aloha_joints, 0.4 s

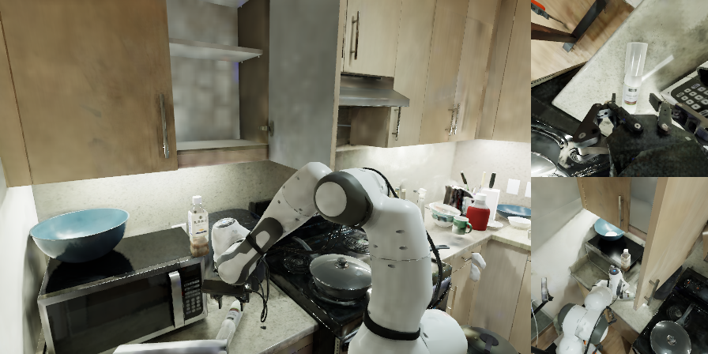R joints -9 13 26 -127 -20 142 73, 547 147 110, 11 -10 -99, 64 77 -1, 75. Camera -261 488 780, 84 -50 -22, -51 -86 0
[-0.151, 0.228, 0.449, -2.218, -0.355, 2.482, 1.276, 0.85]

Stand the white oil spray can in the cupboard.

[-0.144, 0.269, 0.432, -2.176, -0.360, 2.474, 1.311, 0.85]
